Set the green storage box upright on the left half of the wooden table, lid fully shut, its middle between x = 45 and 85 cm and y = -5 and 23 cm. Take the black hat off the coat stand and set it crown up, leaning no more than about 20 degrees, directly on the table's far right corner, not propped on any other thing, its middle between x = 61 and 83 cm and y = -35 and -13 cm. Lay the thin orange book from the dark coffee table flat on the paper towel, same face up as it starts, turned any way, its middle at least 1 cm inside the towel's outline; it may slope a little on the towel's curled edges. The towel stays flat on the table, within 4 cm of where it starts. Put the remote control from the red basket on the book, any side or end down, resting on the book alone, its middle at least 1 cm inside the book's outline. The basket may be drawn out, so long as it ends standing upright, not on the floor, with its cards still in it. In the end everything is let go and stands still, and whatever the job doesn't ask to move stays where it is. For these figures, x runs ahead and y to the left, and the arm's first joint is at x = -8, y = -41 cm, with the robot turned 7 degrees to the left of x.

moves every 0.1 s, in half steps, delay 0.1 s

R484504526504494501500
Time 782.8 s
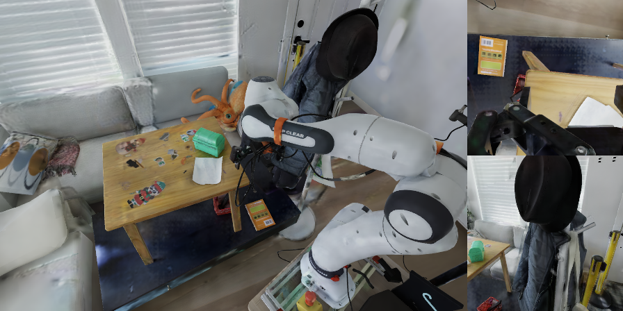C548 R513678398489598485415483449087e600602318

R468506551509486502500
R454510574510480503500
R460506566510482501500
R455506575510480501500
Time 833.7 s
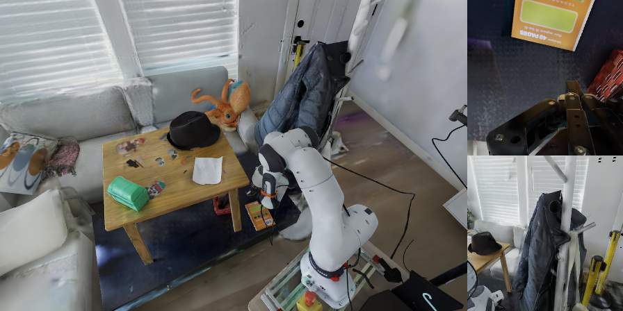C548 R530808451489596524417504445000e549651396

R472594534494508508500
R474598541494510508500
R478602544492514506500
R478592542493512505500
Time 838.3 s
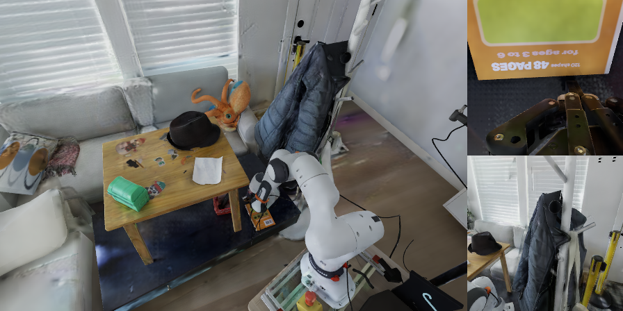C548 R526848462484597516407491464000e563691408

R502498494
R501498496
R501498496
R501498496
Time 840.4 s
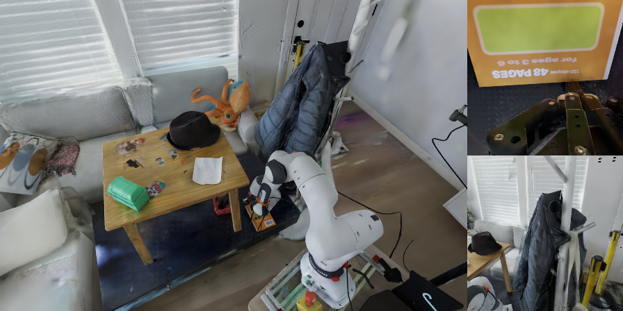C548 R527848459484597518407491464000e560690407

R504498470498488499500
R504500467498486499500
R506498465497484497500
R504498464497484497500
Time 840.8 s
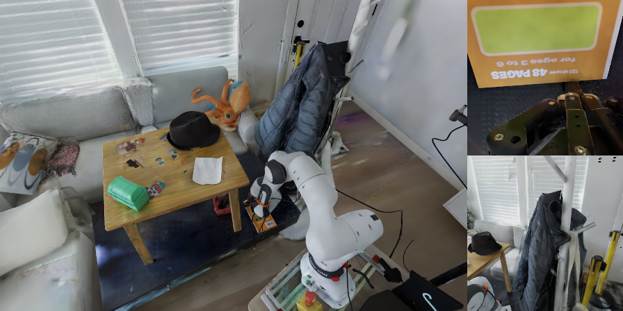C548 R527848456483597517408491462000e560690407

R505498463498482496500
R505498463500482497500
R507498461500480497500
R507498461498480499500
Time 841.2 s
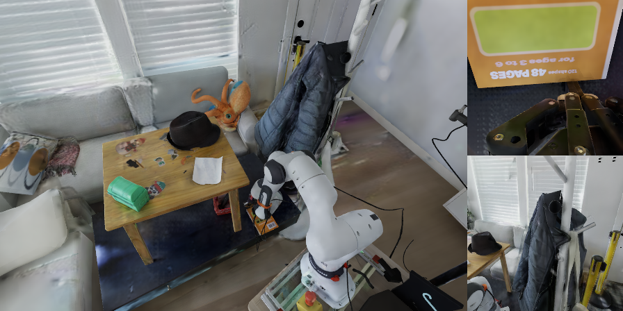C548 R527848452483597516409491458000e559689407

R508498462498482499500
R508498462498482499500
R507498464500482497500
R507498464498480496500
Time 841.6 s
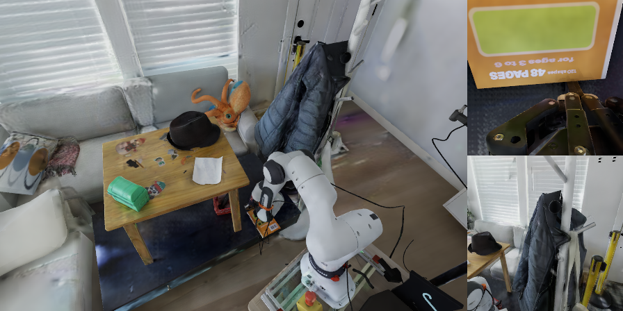C548 R528848448482597515411491454000e558688407

R505498463498480496500
R505498463497480497500
R508498462498480499500
R508498465498482499500
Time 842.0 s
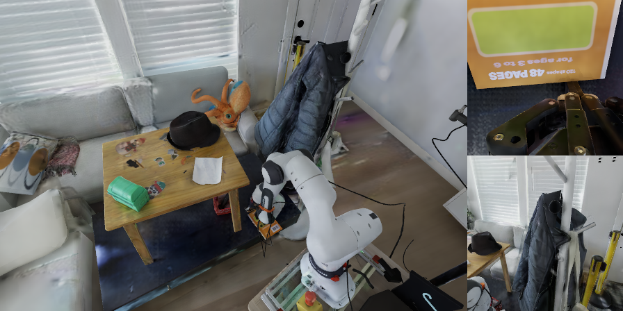C548 R529848444483597514414492450000e556688406

R508498465498482499500
R507496470498484499500
R505496473500484497500
R504496480500486497500
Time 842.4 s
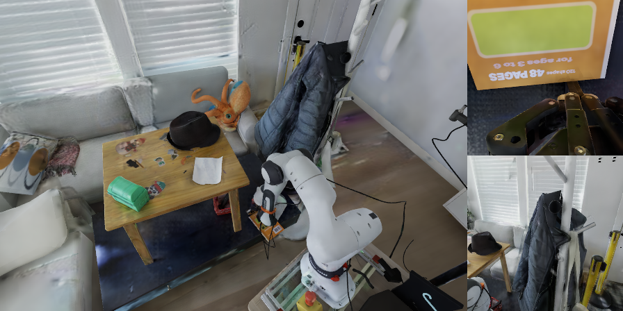C548 R530848440482598513416492447000e556687406

R500498484500488497500
R495468496498488499500
R491438505500490500500
R491440505500490500500
